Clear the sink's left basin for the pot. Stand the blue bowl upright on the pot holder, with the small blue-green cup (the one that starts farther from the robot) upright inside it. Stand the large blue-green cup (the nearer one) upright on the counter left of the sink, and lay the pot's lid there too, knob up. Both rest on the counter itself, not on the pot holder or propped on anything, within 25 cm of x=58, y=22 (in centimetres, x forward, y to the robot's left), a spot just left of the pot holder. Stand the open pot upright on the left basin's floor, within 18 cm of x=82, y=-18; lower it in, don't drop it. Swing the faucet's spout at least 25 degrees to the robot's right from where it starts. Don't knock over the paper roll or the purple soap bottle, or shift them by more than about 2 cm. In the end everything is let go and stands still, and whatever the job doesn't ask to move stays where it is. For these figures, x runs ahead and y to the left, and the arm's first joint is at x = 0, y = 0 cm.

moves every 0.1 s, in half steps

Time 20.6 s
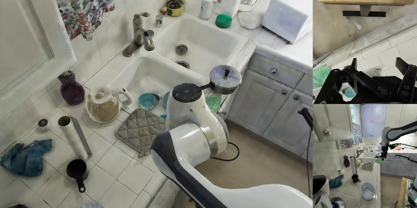C554 R518702339500600497414499450084e575621236

R497498522503502501460
R495496544505504502460
R492494588510506505460
R490490623512510504460
R486488660515512505460
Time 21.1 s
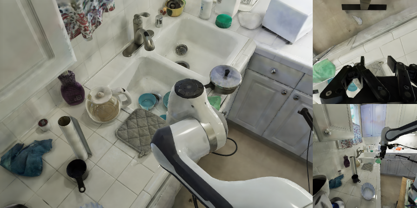C554 R517701348497600503412498452048e573620240

R486488684517514505460
R485488699518514504460
R485488704518514502466
R484488706518514502476
R482486707518514504485
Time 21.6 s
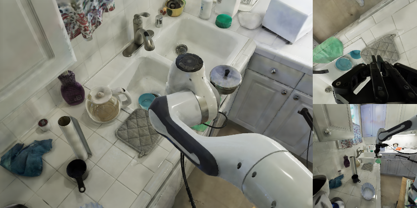C554 R514699380492599515408499460003e564617259

R482486707518514504495
R481484705518514504500
R480486690518514504500
R479486676517514505500
R481488641512512504500
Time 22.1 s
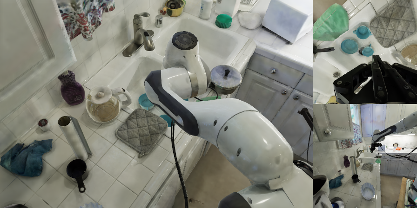C554 R512697411491596527406501467000e555619279

R484488614510510505500
R490490576506506504500
R492490548504504505500
R493490528
R494490519
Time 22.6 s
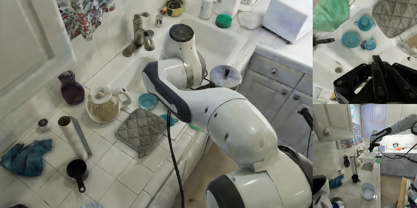C554 R510697421491595530405501469000e552621288

R497490516
R497492514
R498494513
R500498511
R498500507
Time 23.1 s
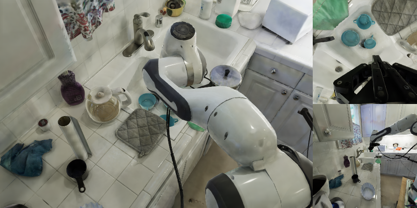C554 R510696422490595531405500470000e552621288

hold
hold
hold
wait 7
R485502518507500502500
R472506540517498505500
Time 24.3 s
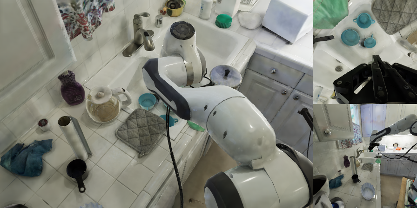C554 R509695424490594532405500470000e551622290

R443514583531498510500
R420526614541496513500
R400538641549494516500
R389544658551494518500
R391542668551494518500
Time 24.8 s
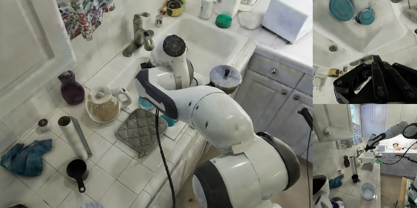C554 R495699445480580557405500467000e546628300

R393540673547494517500
R406538673539496513500
R414538672532496512500
R427536667524498508500
R434534664517498506500
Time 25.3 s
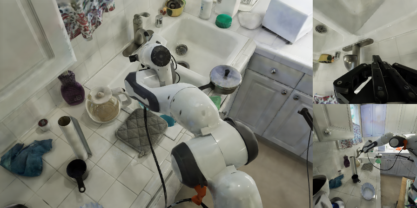C554 R481707471474566571406500465000e537647320

R448526643513498506500
R459522621508498505500
R470504586508498505500
R479496554506498504500
R486492533
